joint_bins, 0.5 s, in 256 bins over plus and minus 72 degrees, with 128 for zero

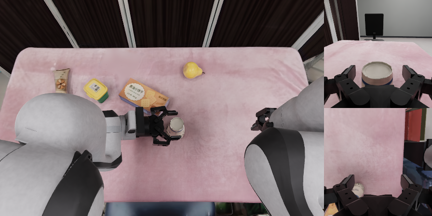R joints -1 -41 0 -155 0 113 45, 325 -259 300, -2 1 -100, -100 3 2, 85. L joints -28 29 16 -138 -109 98 119, 438 -63 104, 11 -98 -17, -99 -11 0, 85. Camera 212 -18 839, 37 2 -93, 2 -100 -1

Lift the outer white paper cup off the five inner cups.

128 128 128 128 128 128 128 255 128 129 127 129 127 128 128 255
